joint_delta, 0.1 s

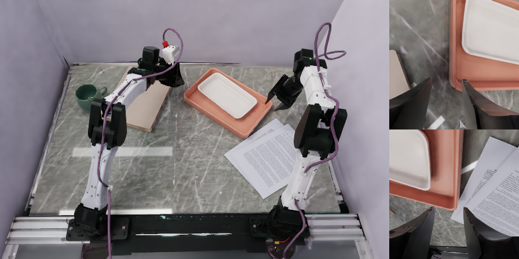R joints -10 121 111 -66 -12 30, 437 -329 135, 26 17 -95, -59 -75 -30, 42. L joints -17 143 124 -16 28 -3, 589 42 104, 54 -66 -52, -60 -74 31, 44. Camera -190 6 966, 52 -3 -85, -2 -100 2

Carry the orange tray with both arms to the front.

R497521506479484510501 L500500500500500500499
